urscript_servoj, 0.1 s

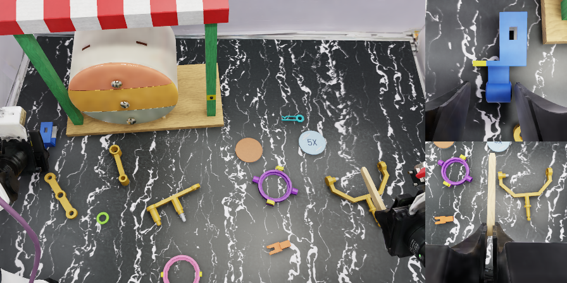R joints 0 31 52 -57 -11 -6, 174 -277 236, 80 18 -57, 21 -98 0, 8. L joints 29 93 37 16 19 16, 357 450 33, 80 7 -60, 8 -100 -2, 51. Camera -7 10 853, 44 1 -90, 3 -100 0
servoj([-0.0076, 0.5357, 0.9096, -1.0027, -0.1972, -0.1015]) # right
rq_move(233) # right
servoj([0.5101, 1.6308, 0.6520, 0.2804, 0.3361, 0.2845]) # left
rq_move(108) # left

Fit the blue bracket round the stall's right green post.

rq_move(255) # right
servoj([0.4946, 1.6538, 0.6435, 0.2783, 0.3123, 0.2753]) # left
rq_move(111) # left
